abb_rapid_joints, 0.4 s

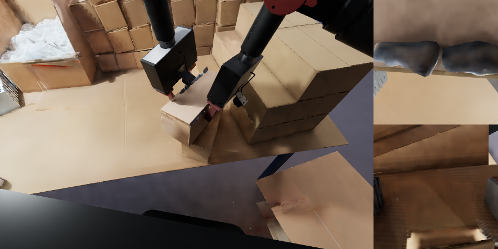R joints 11 94 11 -66 -75 -91 11, 450 -20 174, -7 25 -97, -88 44 18, 70. L joints -66 112 82 -82 -25 -63 -71, 496 86 182, 12 -16 -98, -88 45 -18, 69. Torso joints 430. Base. Head 10 52. Camera 105 9 539, 61 9 -79, 16 -99 1
T_ROB_R: MoveAbsJ [11.5,94.4,11.0,-65.8,-75.4,-90.9,10.7], vmax, fine, tool0;
T_ROB_R: g_MoveTo 70.0;
T_ROB_L: MoveAbsJ [-66.1,111.6,81.9,-81.5,-25.3,-63.0,-70.5], vmax, fine, tool0;
T_ROB_L: g_MoveTo 69.4;
Set_torso [429.5];
Set_base [0.0,0.0,0.0];
Set_head [9.9,52.0];

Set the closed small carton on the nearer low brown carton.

T_ROB_R: MoveAbsJ [10.8,94.4,12.1,-61.7,-75.3,-93.7,1.4], vmax, fine, tool0;
T_ROB_R: g_MoveTo 69.6;
T_ROB_L: MoveAbsJ [-67.1,114.4,82.1,-80.9,-27.7,-63.5,-77.2], vmax, fine, tool0;
T_ROB_L: g_MoveTo 70.0;
Set_base [0.0,0.1,0.0];
Set_head [9.9,51.9];
